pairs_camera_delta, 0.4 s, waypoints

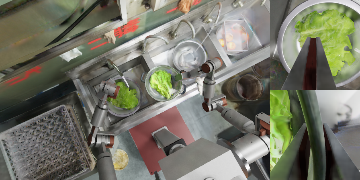R 332 -78 1146, -28 17 95, 94 -17 31, 9. L -203 7 1124, -7 9 99, 64 -76 12, 0. Camera 1179, 0 -12 -99

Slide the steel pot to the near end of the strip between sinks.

R: position x=+6 y=+12 z=-1 rotation rx=+0.0 ry=+0.2 rz=+1.7 grip=-9 | L: position x=+2 y=+12 z=+4 rotation rx=-4.7 ry=-0.9 rz=+3.8
